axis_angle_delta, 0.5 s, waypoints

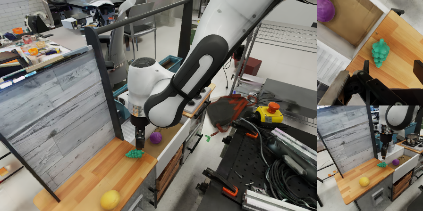R 630 162 119, 7 7 -100, -66 75 0, 71. Camera 299 471 686, 46 -60 -65, -79 -61 0

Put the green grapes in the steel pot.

position: 1.9 0.4 -2.1; rotation: 0.26 -0.60 0.76 2.0; gripper: 7.2
